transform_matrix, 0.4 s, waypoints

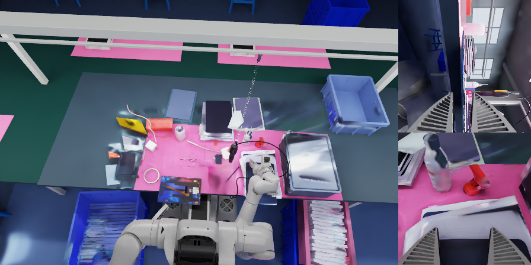R 488 -336 51, 66 -1 -75, -2 -100 0, 82. L 190 191 7, 84 -55 -1, 0 -1 100, 30. Camera -104 -6 1400, 50 2 -87, 6 -100 1
right matrix: 0.749 -0.019 0.662 0.488 -0.012 -1.000 -0.015 -0.336 0.663 0.003 -0.749 0.051; gripper: 0.082
left matrix: 0.549 0.002 0.836 0.190 0.836 -0.008 -0.549 0.191 0.005 1.000 -0.006 0.007; gripper: 0.030

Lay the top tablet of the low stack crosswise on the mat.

right matrix: 0.734 0.054 0.677 0.482 0.040 -0.999 0.036 -0.333 0.678 0.001 -0.735 0.061; gripper: 0.065
left matrix: 0.549 0.003 0.836 0.191 0.836 -0.007 -0.549 0.191 0.005 1.000 -0.006 0.007
